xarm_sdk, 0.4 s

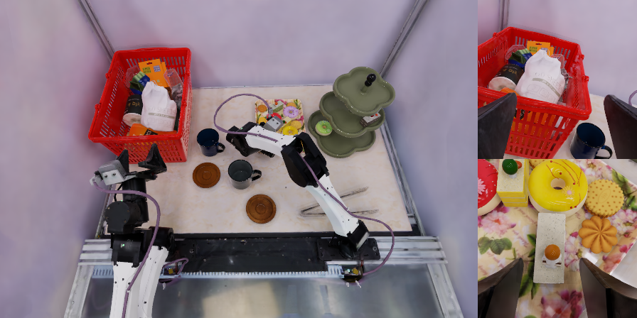R 425 -86 36, 59 -69 -42, -75 -66 2, 56. L 206 323 345, 94 15 31, 7 -97 25, 86. Camera -170 27 954, 49 3 -87, 0 -100 -4
right.set_servo_cartesian([425.1, -86.3, 35.9, 177.4, -64.9, -46.6])
right.set_gripper_position(552)
left.set_servo_cartesian([206.0, 323.5, 345.3, 38.3, -66.6, 148.5])
left.set_gripper_position(850)

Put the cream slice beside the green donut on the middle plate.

right.set_servo_cartesian([428.0, -88.4, 33.8, 179.0, -65.2, -48.5])
right.set_gripper_position(545)
left.set_servo_cartesian([206.0, 323.5, 345.5, 38.2, -66.5, 148.6])
